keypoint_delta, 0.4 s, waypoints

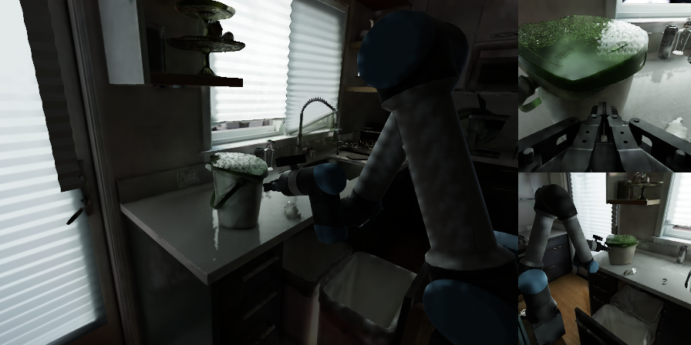R 40 304 821, -49 38 79, 85 0 53, 1. Camera 479, 1 30 95, 100 -3 0

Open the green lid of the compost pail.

R495452509504499502497499497
